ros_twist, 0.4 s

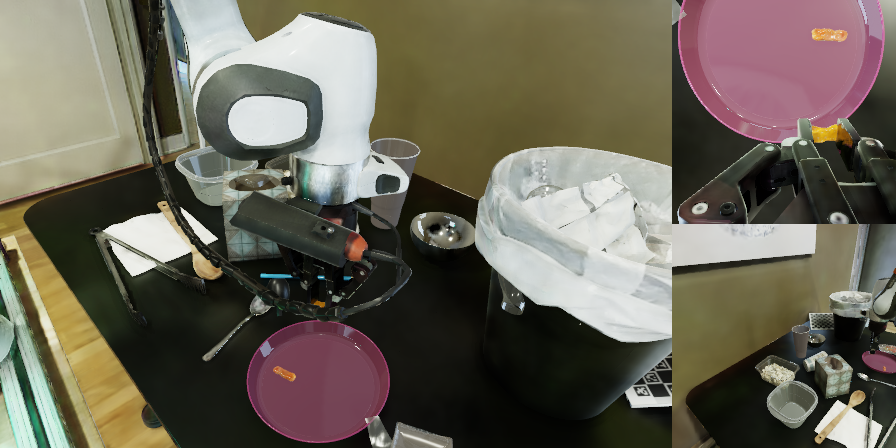R 392 -186 92, -3 -2 -100, -34 94 -1, 24. Camera 119 -501 492, 57 61 -55, 75 -66 4

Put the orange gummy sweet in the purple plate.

twist: {linear: {x: -0.056, y: -0.004, z: -0.079}, angular: {x: 0.01, y: -0.02, z: -0.01}}
gripper: {position: 0.024}
